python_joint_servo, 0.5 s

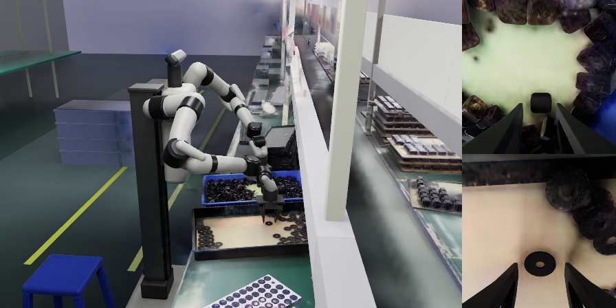R joints -10 67 -26 -123 -32 21 -77, 393 -283 18, 0 0 -100, 99 16 0, 41. L joints -47 46 -76 -111 -41 2 -69, 349 65 20, 0 0 -100, -49 87 0, 30. Camera 373 -1759 824, -8 94 -34, 100 9 0
right.servo_j([-0.167, 1.174, -0.454, -2.139, -0.563, 0.366, -1.337])
right.gripper.move(0.041)
left.servo_j([-0.822, 0.800, -1.328, -1.940, -0.710, 0.037, -1.197])
left.gripper.move(0.030)

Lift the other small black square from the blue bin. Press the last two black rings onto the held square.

right.servo_j([-0.164, 1.150, -0.465, -2.119, -0.591, 0.367, -1.340])
right.gripper.move(0.020)
left.servo_j([-0.811, 0.794, -1.330, -1.927, -0.720, 0.038, -1.190])
left.gripper.move(0.011)
